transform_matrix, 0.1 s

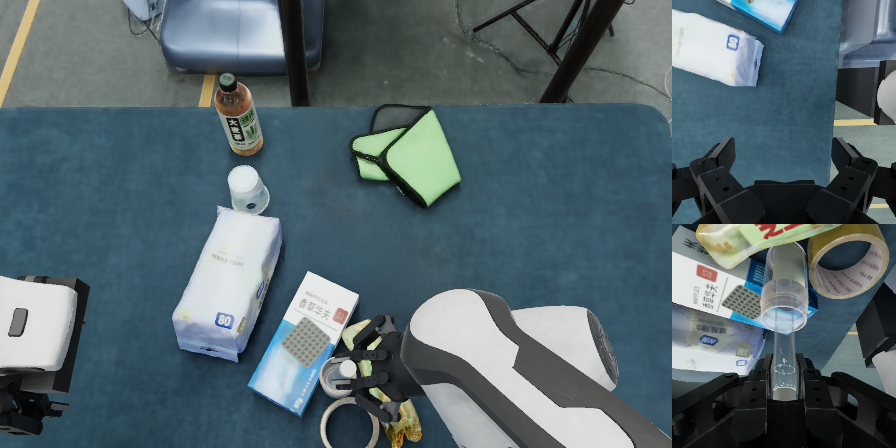R 325 -55 176, 3 72 -70, -100 0 -4, 19. L 328 251 317, -3 0 -100, -100 3 3, 85. Camera 249 -46 875, 39 0 -92, -3 -100 -1
right matrix: 0.027 -0.999 0.029 0.325 -0.697 0.002 0.717 -0.055 -0.717 -0.040 -0.696 0.176; gripper: 0.019
left matrix: -0.027 -0.999 -0.029 0.328 -1.000 0.027 -0.001 0.251 0.002 0.029 -1.000 0.317; gripper: 0.085

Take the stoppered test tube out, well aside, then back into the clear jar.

right matrix: 0.031 -0.999 0.033 0.325 -0.699 0.002 0.715 -0.056 -0.715 -0.045 -0.698 0.174; gripper: 0.000
